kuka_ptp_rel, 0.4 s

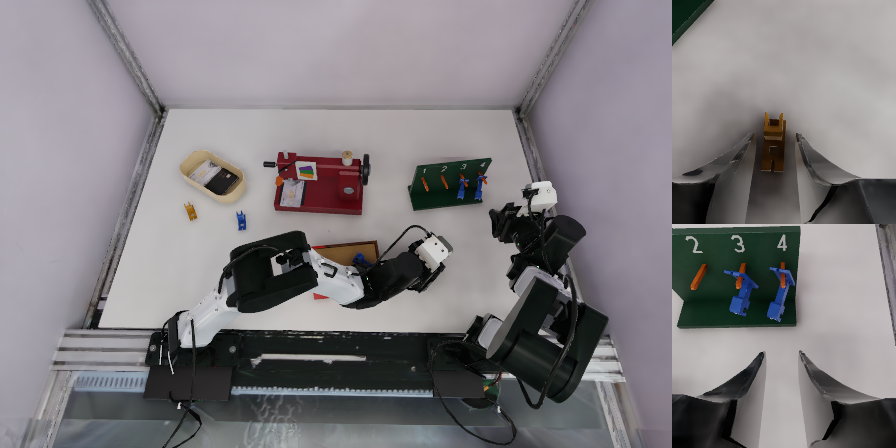R joints -34 68 15 33 -41 -12, 305 -392 116, 96 13 -25, 14 -99 0, 24. L joints -74 132 72 39 -17 -7, 207 -235 30, 54 -77 -34, -82 -57 0, 32. Camera -147 -22 874, 48 2 -88, 2 -100 -1

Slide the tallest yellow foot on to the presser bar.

R: GRIP(23.5)
L: PTP_REL {A1 0.12, A2 0.35, A3 0.41, A4 -0.05, A5 0.03, A6 0.01}
L: GRIP(0.0)
